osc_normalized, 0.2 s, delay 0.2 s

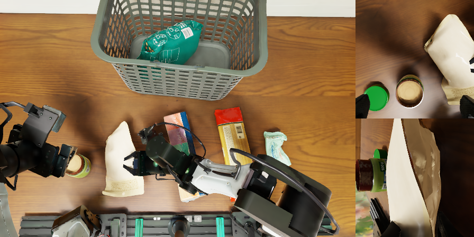R 179 151 53, 12 82 -56, 17 -57 -80, 30. L 194 287 223, 42 -19 -89, -40 -92 1, 82. Camera 61 29 788, 33 -4 -94, -2 -100 3

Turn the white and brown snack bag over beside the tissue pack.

[-0.018, -0.039, -0.015, -0.014, 0.001, 0.002, -0.10, 0.000, 0.000, 0.000, 0.000, 0.000, 0.000, -0.53]
